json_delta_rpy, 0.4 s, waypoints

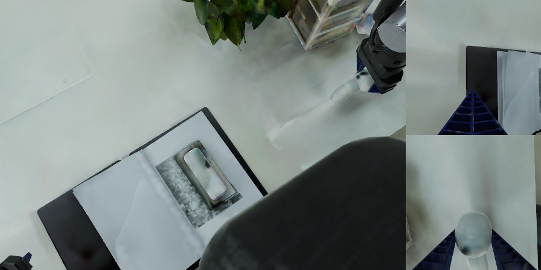R 256 -517 67, -3 -17 -98, -98 18 0, 54. L 320 346 111, 43 -29 -86, 3 -94 34, 0. Camera 151 29 896, 24 -15 -96, -54 -84 0

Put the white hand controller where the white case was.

{"right": {"position": {"x": -11.4, "y": 151.6, "z": 10.5}, "rotation": {"roll": 0.1, "pitch": -0.1, "yaw": 22.4}, "grip": 0.13}, "left": {"position": {"x": -0.2, "y": 0.0, "z": -0.2}, "rotation": {"roll": 0.1, "pitch": 0.0, "yaw": 0.1}}}
